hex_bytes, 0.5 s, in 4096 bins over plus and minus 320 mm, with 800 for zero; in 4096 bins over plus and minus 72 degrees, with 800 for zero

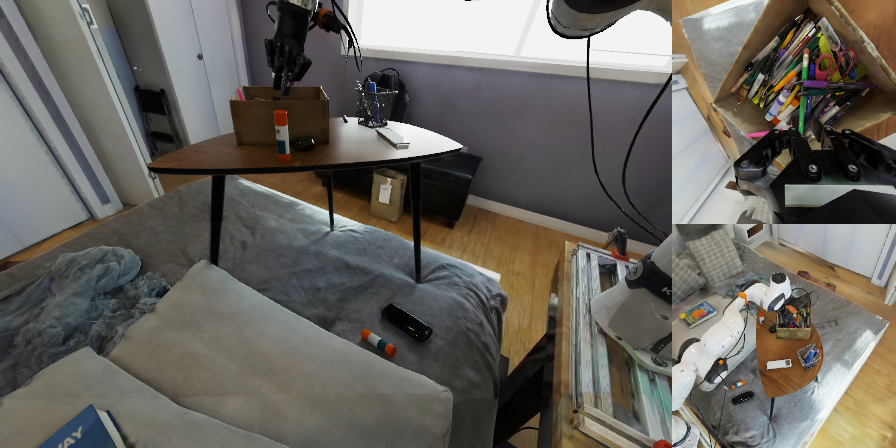R -133 116 742, -28 96 9, 74 27 -61, 23. Camera 241, 2 58 81, 100 -3 0

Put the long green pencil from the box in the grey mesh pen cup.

8038208CA8048037FEB9A
